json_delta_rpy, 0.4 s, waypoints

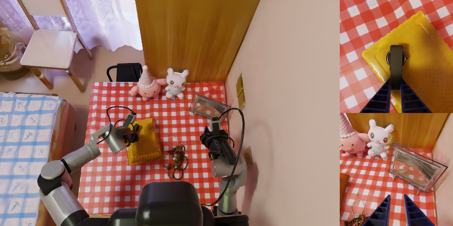R 446 -226 250, 82 11 -57, 14 -99 1, 24. L 478 164 86, 40 -18 -90, -42 -91 -1, 17. Camera 79 -30 1334, 38 -1 -93, -4 -100 -1

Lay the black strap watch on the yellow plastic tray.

{"right": {"position": {"x": -0.1, "y": 0.1, "z": -0.2}, "rotation": {"roll": 0.0, "pitch": 0.1, "yaw": 0.0}, "grip": 0.24}, "left": {"position": {"x": 1.5, "y": -1.3, "z": -6.0}, "rotation": {"roll": -0.1, "pitch": -0.1, "yaw": 0.3}, "grip": 0.37}}
